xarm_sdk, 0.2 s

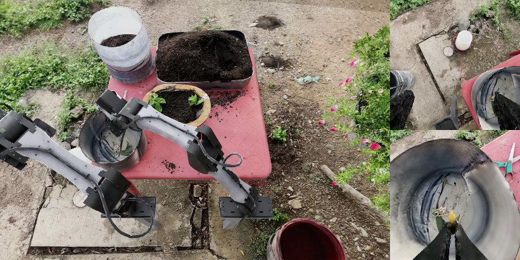R 278 276 176, 27 50 -82, 84 -55 -6, 8. L 127 466 312, 24 44 -87, 88 -48 0, 94. Camera -164 -36 962, 47 1 -88, 0 -100 -1
right.set_servo_cartesian([278.0, 275.7, 175.7, -176.1, -34.4, 54.6])
right.set_gripper_position(69)
left.set_servo_cartesian([127.4, 466.4, 312.2, -179.9, -29.8, 61.4])
left.set_gripper_position(850)

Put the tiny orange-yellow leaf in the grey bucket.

right.set_servo_cartesian([283.4, 297.0, 136.9, -178.5, -32.5, 53.8])
right.set_gripper_position(25)
left.set_servo_cartesian([127.7, 466.4, 312.0, -179.9, -29.7, 61.3])
